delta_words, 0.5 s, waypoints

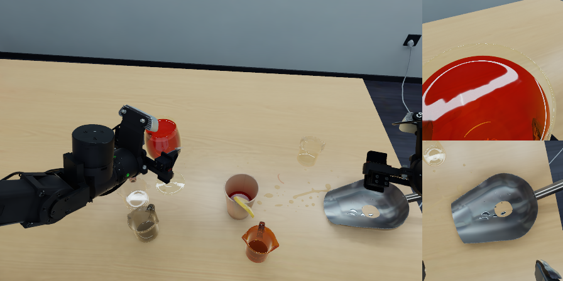R 323 410 276, 12 87 48, 97 1 -26, 87. L -106 457 408, 51 37 78, 84 0 -55, 78. Camera 605, 0 74 68, 100 0 0

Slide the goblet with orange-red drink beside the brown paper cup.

R right 0 open 1 L right 47 down 1 near 82 cw 15 close 24
